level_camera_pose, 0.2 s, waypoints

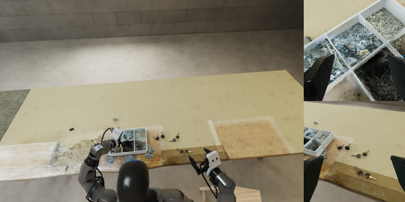R 196 731 292, -43 29 85, 90 5 44, 82. L -198 888 458, 41 65 64, 84 0 -54, 66. Camera 963, -2 76 65, 100 3 0
R549683323457529585590505544082 L450722364541565564584500446066

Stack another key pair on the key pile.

L441722363544564563583499444067
